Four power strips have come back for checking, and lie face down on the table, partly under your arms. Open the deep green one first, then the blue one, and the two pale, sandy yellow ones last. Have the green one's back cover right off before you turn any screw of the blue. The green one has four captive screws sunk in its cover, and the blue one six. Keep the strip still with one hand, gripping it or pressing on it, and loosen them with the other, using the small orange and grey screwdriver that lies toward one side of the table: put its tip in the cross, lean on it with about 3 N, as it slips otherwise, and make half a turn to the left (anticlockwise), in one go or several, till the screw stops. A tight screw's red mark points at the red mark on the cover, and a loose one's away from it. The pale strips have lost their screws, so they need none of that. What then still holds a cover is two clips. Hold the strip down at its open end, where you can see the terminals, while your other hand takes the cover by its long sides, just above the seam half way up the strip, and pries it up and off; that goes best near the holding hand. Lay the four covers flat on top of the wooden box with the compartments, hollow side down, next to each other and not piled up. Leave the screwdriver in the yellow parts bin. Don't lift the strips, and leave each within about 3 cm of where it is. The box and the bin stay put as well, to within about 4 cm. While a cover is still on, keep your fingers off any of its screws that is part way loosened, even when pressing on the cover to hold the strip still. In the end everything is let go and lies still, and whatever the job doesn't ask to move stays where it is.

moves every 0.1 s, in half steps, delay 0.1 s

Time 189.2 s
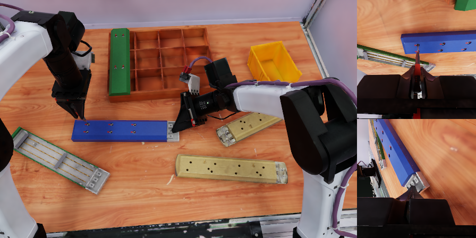C562 R505672339415553499547576545000 L444654332502600494599498514013

R544604481489508465500 L500502506500332500490
R544604481489508465500 L500502506500332500490
R544604481489508465500 L500502506499332502490
R544604481489508465500 L498502506499332502490
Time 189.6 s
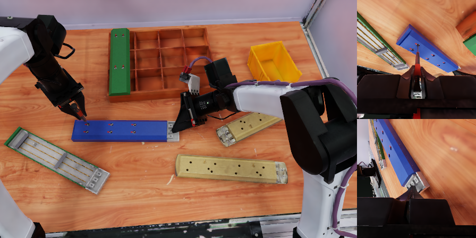C562 R505672339415553499547576545000 L446654334508600498553498585013

R544604481489508465500 L499502508499332502490
R544604481489508465500 L497502509499330502490
R544604481489508465500 L495502509497366501490
R544604481489508465500 L491502508497402501490
